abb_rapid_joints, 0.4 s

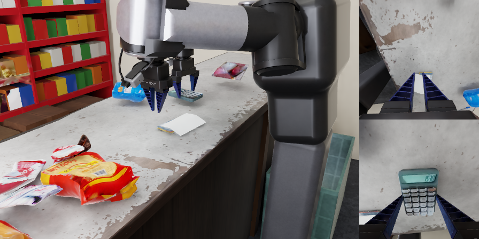R joints -84 -46 66 -64 -87 88 -44, 457 -192 43, -1 0 -100, -16 -99 0, 84. L joints -82 73 -64 -113 97 86 -57, 341 185 118, 0 0 -100, 100 -10 0, 22. Camera -203 936 470, 48 -79 -39, -85 -52 1
T_ROB_R: MoveAbsJ [-83.6,-45.7,66.1,-64.4,-87.3,88.3,-43.6], vmax, fine, tool0;
T_ROB_R: g_MoveTo 84.2;
T_ROB_L: MoveAbsJ [-82.5,72.8,-63.8,-113.4,96.8,86.4,-56.9], vmax, fine, tool0;
T_ROB_L: g_MoveTo 22.3;

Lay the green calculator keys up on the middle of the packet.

T_ROB_R: MoveAbsJ [-84.6,-46.5,65.7,-65.2,-87.8,89.4,-43.2], vmax, fine, tool0;
T_ROB_R: g_MoveTo 66.4;
T_ROB_L: MoveAbsJ [-80.6,77.3,-63.2,-115.2,97.5,85.3,-54.2], vmax, fine, tool0;
